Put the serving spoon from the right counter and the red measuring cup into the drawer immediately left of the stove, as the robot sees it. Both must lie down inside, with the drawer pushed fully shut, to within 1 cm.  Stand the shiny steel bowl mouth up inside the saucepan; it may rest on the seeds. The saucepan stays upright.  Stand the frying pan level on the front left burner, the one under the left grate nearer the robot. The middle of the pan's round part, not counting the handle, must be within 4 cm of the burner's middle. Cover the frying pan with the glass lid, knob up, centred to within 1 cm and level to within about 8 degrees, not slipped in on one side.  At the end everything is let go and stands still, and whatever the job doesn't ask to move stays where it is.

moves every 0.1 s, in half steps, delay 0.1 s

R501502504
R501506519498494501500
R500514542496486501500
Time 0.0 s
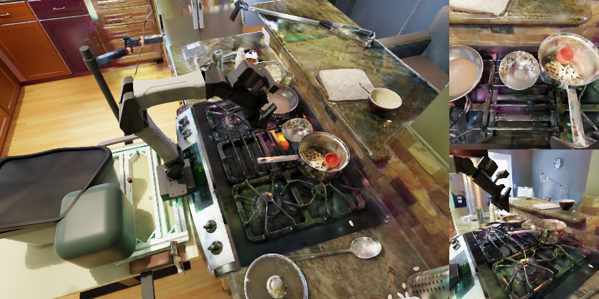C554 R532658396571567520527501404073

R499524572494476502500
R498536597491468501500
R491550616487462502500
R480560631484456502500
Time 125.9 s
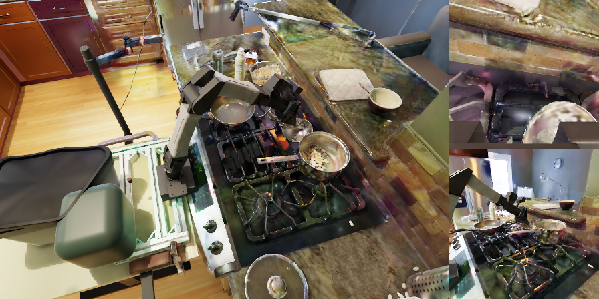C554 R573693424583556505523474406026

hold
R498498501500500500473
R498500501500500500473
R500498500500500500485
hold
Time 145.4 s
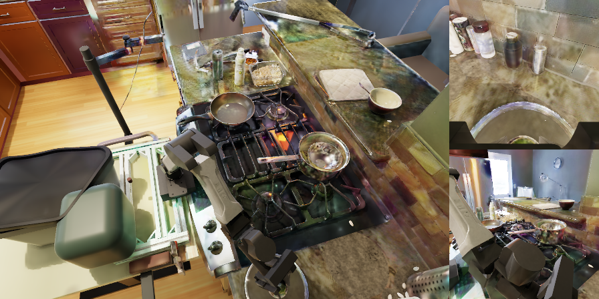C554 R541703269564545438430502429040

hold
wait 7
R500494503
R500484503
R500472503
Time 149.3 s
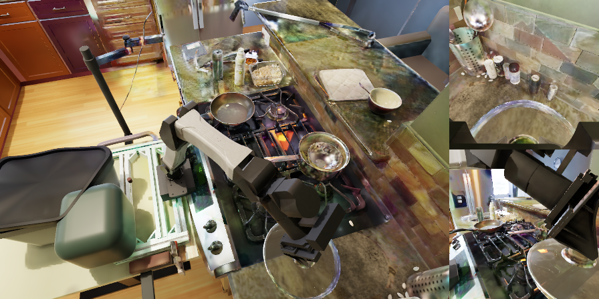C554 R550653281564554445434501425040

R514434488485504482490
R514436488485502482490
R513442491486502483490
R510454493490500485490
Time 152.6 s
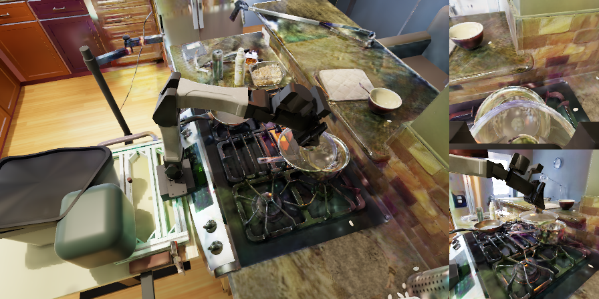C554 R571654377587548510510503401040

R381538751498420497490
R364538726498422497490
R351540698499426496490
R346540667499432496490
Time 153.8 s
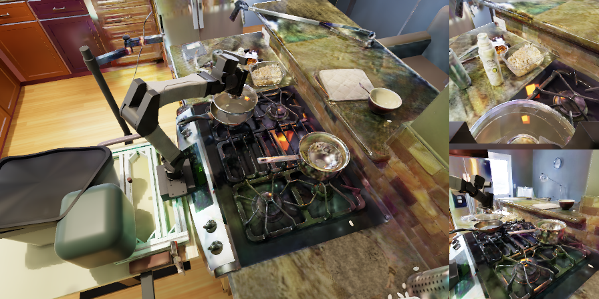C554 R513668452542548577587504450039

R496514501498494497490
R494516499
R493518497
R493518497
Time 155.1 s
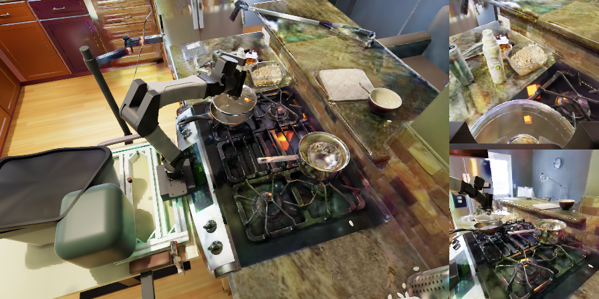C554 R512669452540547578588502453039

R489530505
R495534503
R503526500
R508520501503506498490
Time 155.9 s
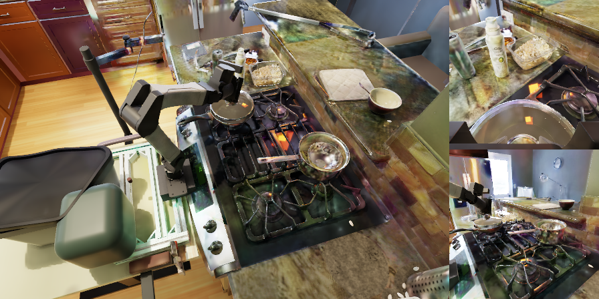C554 R510677452539547579589502455039

R508530501
R508534501498506504490
R508530501498506504490
R508528501498506504490
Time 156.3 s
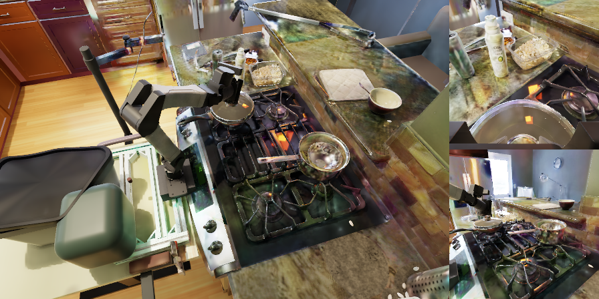C554 R510679452539546580589502455039

R508526501
R508526501500506503490
R507526500498506504490
R507526500498506504490
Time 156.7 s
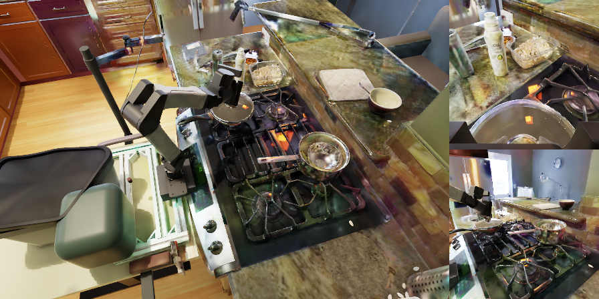C554 R510681452539545580589502455039

R507522500498506504490
R506520501498504504490
R506520501496504505490
R506520501496504505490
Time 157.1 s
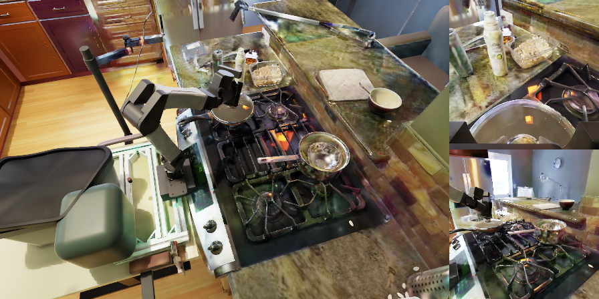C554 R510682452540545580589501455039

R506518501496504505535
R504518499496504505535
R504518499496504505534
R498526494491504509513
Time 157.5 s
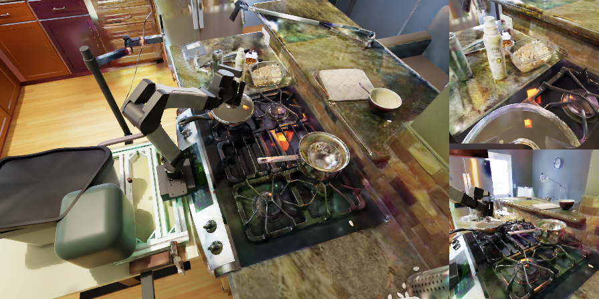C554 R511680454541542581589500455068

R493532490488504511500
R492526489490502510500
R493518490491502509500
R494514492495502506500
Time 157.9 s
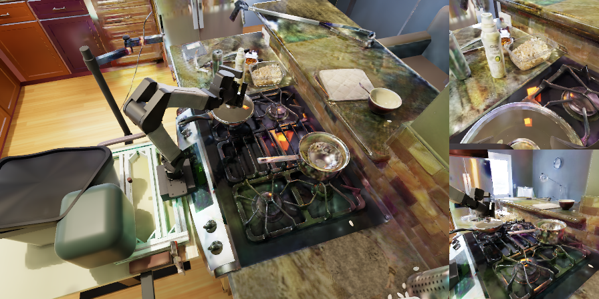C554 R511683454541544580589502454074

R495508493
R498506497
hold
hold
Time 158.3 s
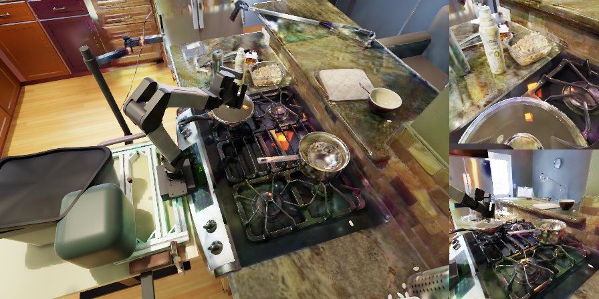C554 R511684453540547579588503453074

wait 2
R492486486
R485472472498498501500
R472446446492498503500
R464424428488498504500
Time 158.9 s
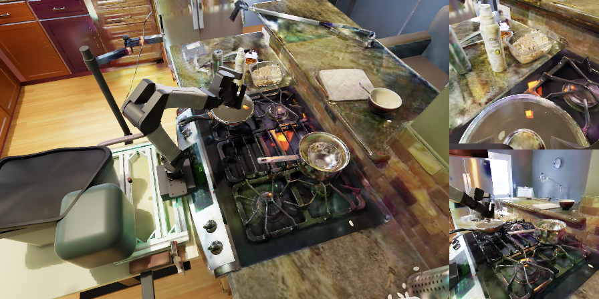C554 R509683451540548578588503453074

R461416424483498507500
R458426427476496512500
R455454434472494515500
R455476434468494520500
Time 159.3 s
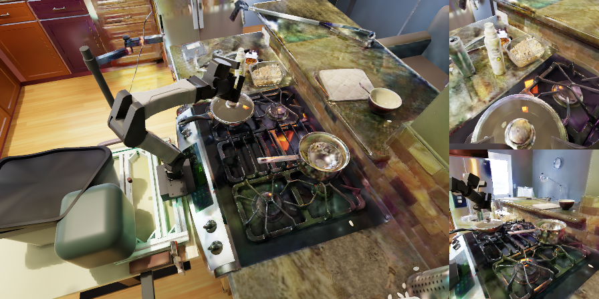C554 R506666442542551575587501451074

R458490441471494521500
R464488449475496517500
R470494465482494513500
R477500475487494509500
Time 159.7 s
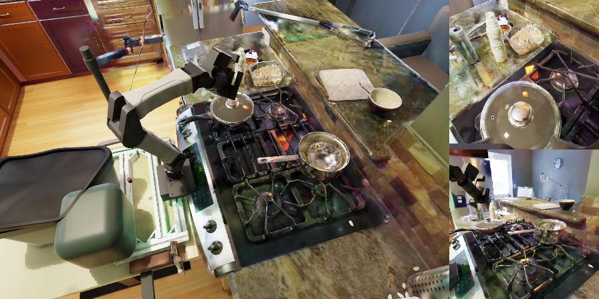C554 R502660435537562569587502451074

R486508483490496507500
R492508489493496505500
R497504492
R499498496
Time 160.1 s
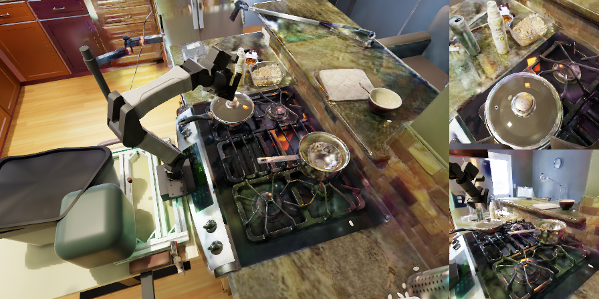C554 R500661433534567566587503452074

R502496499
R502494499
R503494500
hold
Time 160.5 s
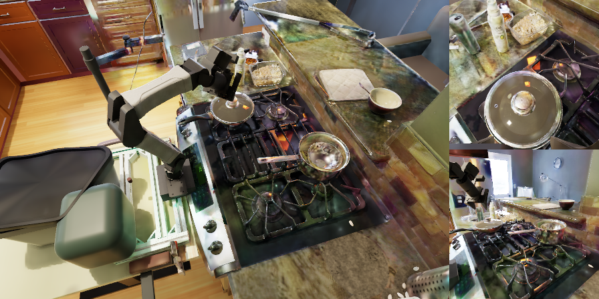C554 R500661432534567566588503452074

hold
hold
hold
hold
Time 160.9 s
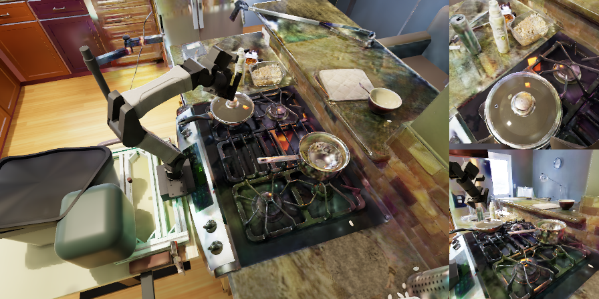C554 R500660432533567567588503453074

hold
hold
hold
hold
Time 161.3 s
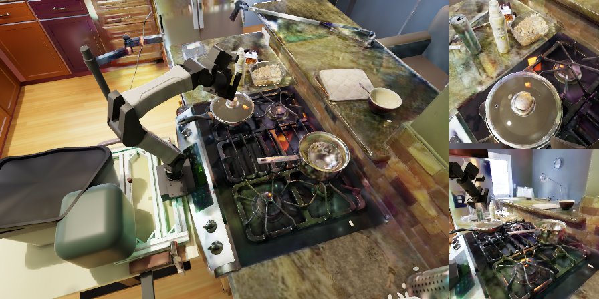C554 R500660432533567567588503453074

hold
hold
hold
hold
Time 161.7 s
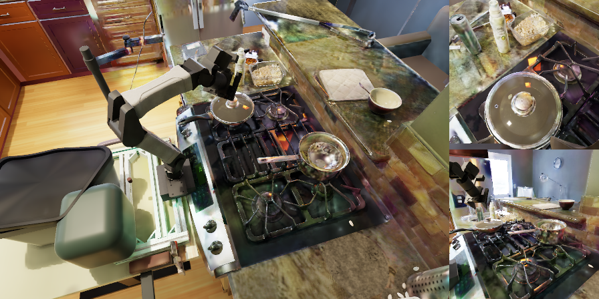C554 R500660432533567567588503453074

hold
hold
hold
hold
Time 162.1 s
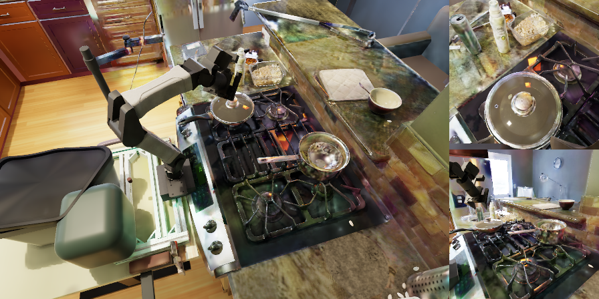C554 R500660432533567567588503453074

done
